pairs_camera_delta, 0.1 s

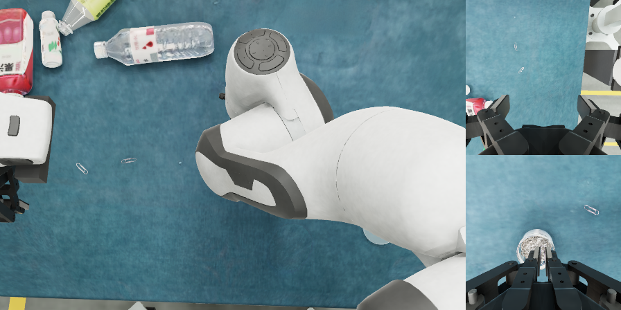R 30 -35 989, -1 28 96, -12 95 -28, 7. L -274 22 729, 1 28 96, -2 96 -28, 85. Camera 1013, 0 -27 -96

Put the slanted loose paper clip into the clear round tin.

R: position x=-2 y=-3 z=+6 rotation rx=+0.3 ry=-0.1 rz=-4.0 grip=-7
